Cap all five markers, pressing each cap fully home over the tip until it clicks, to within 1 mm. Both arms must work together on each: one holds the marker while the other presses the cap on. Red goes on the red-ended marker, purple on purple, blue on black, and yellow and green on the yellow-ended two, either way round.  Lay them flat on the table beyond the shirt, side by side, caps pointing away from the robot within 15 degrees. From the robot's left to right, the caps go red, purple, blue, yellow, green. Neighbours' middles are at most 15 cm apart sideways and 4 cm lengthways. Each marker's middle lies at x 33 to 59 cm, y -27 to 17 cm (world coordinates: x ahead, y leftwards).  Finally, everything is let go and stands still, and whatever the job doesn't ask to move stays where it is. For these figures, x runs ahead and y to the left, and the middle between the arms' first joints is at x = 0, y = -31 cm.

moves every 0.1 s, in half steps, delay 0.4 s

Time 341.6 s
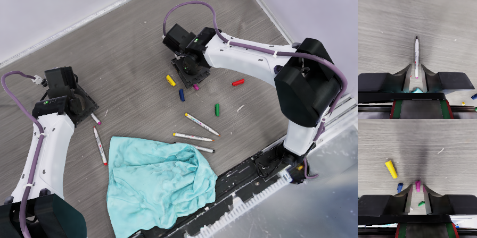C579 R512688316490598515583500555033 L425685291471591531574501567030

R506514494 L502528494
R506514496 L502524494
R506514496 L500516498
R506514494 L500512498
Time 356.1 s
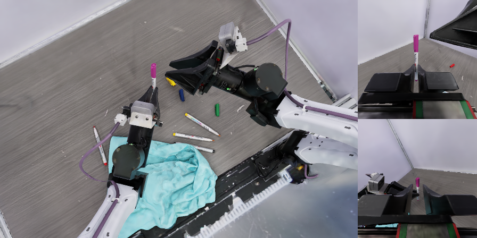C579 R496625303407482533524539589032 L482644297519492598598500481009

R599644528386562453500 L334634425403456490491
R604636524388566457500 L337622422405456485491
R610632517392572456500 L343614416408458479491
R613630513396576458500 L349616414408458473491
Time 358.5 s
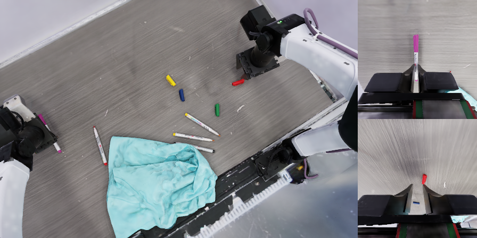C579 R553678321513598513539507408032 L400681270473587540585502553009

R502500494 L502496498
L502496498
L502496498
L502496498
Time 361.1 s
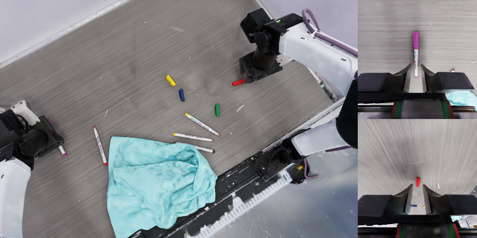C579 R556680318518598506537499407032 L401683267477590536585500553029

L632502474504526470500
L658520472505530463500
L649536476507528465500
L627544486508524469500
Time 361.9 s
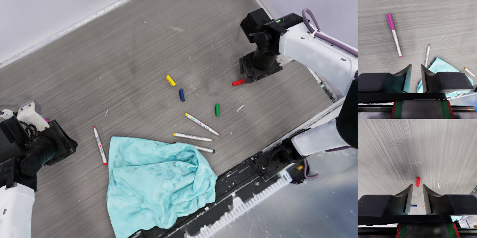C579 R556680318518598506537499407032 L423668261495590543590485541029

L510526523508504497500
L508522519504504498500
L509518515
L509518513
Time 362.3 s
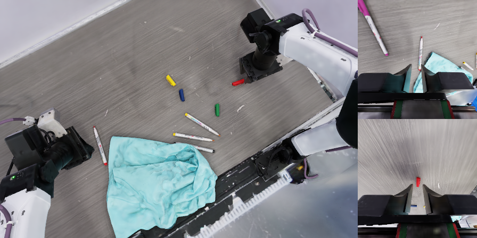C579 R556680318518598506537499407032 L431675259503589545590478537029

L511520511
L509520511
L509518509
L506514506
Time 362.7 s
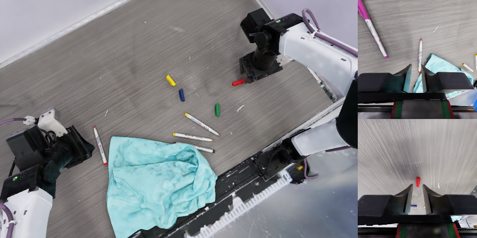C579 R556680318518598506537499407032 L431676261503588547590478537029

L502506504
hold
hold
hold
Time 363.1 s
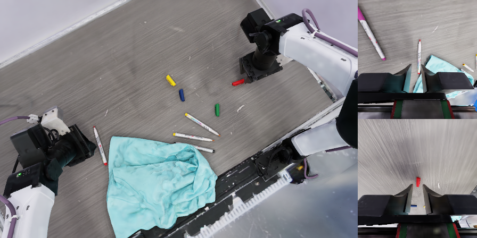C579 R556680318518598506537499407032 L432678262504588547591477536029

hold
R500506500 L504506500
R498510498 L508510501
R494520496500502500500 L510516503
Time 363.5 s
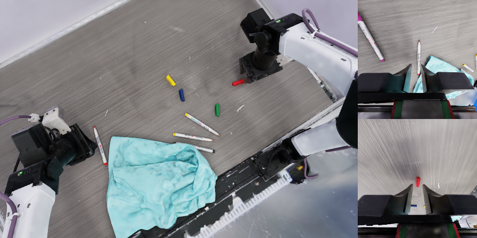C579 R556680318518598506537499407032 L432678262505588547591476535029

R491530493500504500500 L512522503
R491540489500506500500 L510528501
R490548481498506498500 L506528500
R490542479498506498500 L502528500
R493534483 L500528500
R497524486 L498524500
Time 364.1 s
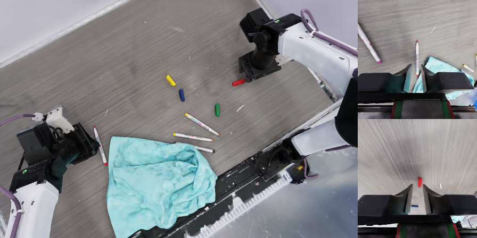C579 R556681319517598507536500407032 L434680263506588547591476534029

R499518486 L498520500
R501516484 L496512500
R503514482 L496506500
R505514482 L496504498
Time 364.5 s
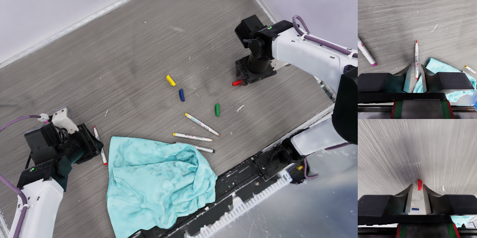C579 R554685318517598507533501406032 L435684263506588547591475534029

R504514480494498496500 L496504496
R505512482 L496506494
R501506490 L496506494
R502502496 L496506494
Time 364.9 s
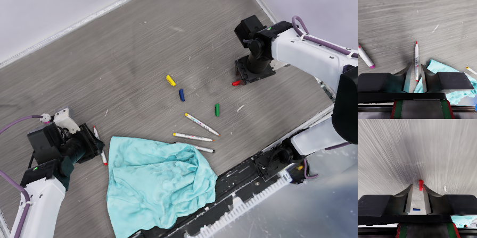C579 R554686319517598507532502405032 L435685264506588547591475534029

L496504496
L496502496
hold
hold
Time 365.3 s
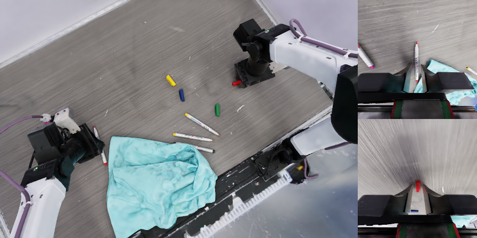C579 R554688317518598505533499405032 L435685264506588547591475534029

hold
hold
hold
R500506498500500500490 L502508500502500500490
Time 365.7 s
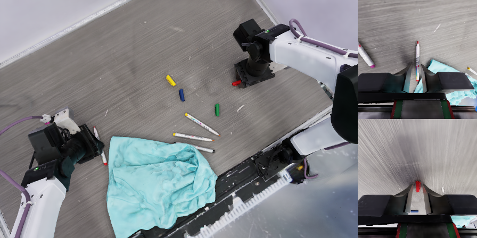C579 R554688317518598505533499405032 L435686263505588547591476535029

R500512500500500500490 L500516500502500500490
R500514500500500500481 L500516500500500500482
R500514500502500502484 L502516498500500498485
R500486500500500500486 L500500494498500498487
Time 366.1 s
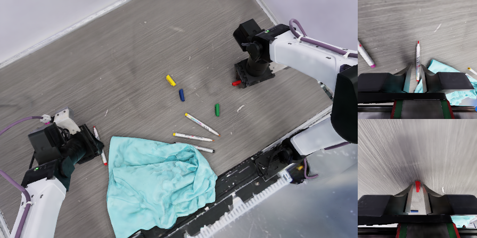C579 R554688317518598505533499405031 L435686263505588547591477535028

R502458498500500500489 L495484490498500498491
R498420498502498502494 L485466487496502498491
R492384503506496506494 L475448484496502498495
R473374508519482517494 L475408484498502498495
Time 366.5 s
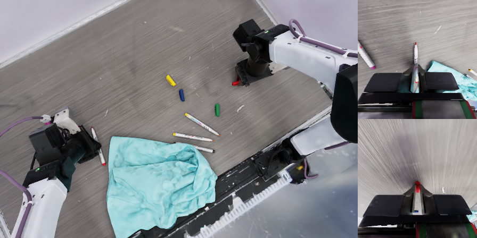C579 R554688317518598505533499405013 L434687264504587548591477535009

R460386499524470526490 L475372490502502500495
R443404488533450536490 L490346497506506502492
R425410490541436543490 L502338498508508501492
R411410493554424546490 L526374500512514505492
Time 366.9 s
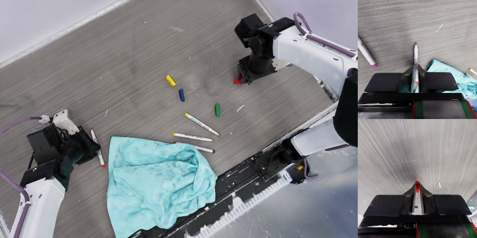C579 R554680317518598505533499406013 L433685262504589545590477537009

R402410498562416547490 L546412502517518511492
R396406506572414547490 L576444520531526518492
R392400510578412546490 L593456541544532527492
R389394513586412545490 L599456560561532531492
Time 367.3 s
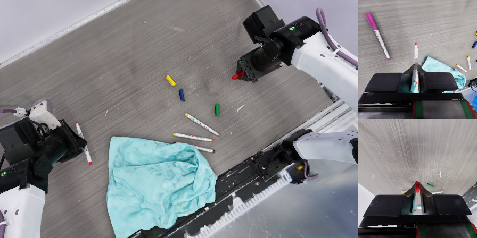C579 R547666315500598521549518415013 L430666265501587550590478537009

R387386515592412545490 L593446583575528534492
R385380515600416544490 L588434597585524531492
R385372513608418544490 L585424606592522527492
R385364511616420543490 L585416610596520523492
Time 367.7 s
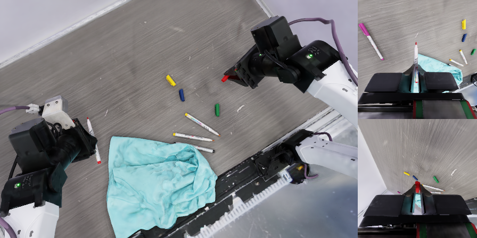C579 R535656312470586540569549446013 L442661266503581558596480522009

R386354509622424545490 L587408610600520516492
R388344507628430548490 L591400609601520512492
R392338502632434550490 L595404607601520506492
R398342498632442548490 L586410596594516501492
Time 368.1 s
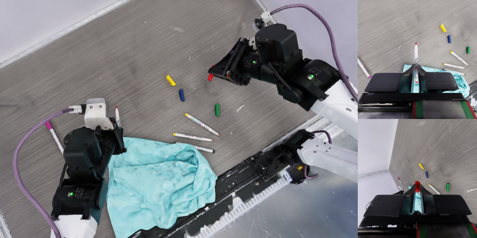C579 R522647311440563549570571495013 L460661275506562578599488501009

R405346495630448548490 L579404584590514497492
R421366490614460545490 L555400564576508496492
R435384487597468541490 L536400545566506495492
R446418482573480534490 L516404531550502496492
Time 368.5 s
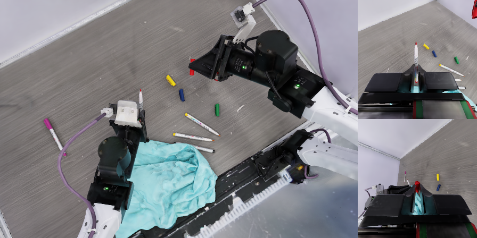C579 R507635311416528546551571549013 L476658287516531594599495485009

R452444482554488528490 L504416522538500497492
R465458485540494523490 L501434516526500500492
R475466490532498520490 L501446514520500502492
R490458499525500518490 L501454512518498503492
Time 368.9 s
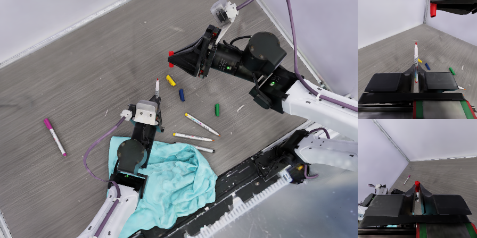C579 R494627311406500534530550581013 L485655295522506597597497478009

R498452502523502518490 L499456512516498503492
R502452504521504516490 L501462510514498501492
R502452502519504517490 L501474508510500501492
R502456502519502515490 L500488504
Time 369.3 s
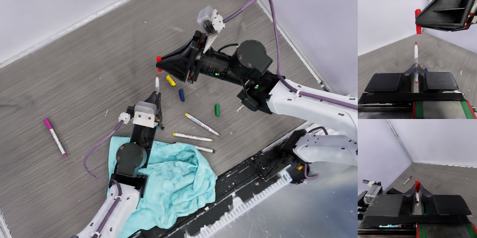C579 R488628309404494528523542588013 L486651296522498597597497478009

R502460500517502513490 L500492502
R502464500515500511490
R502470498513500509490
R502476498509500507490 L500506500
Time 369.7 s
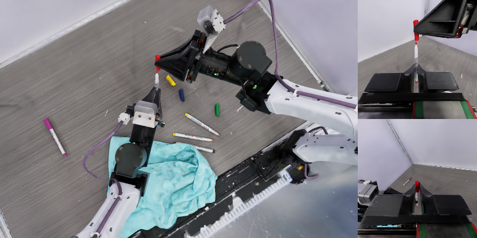C579 R487627309405491528522540589013 L486647298522493597598500478009

R502484498506500506490 L500506500
R502490498 L500506500
R502496498 L498506500
L498506500
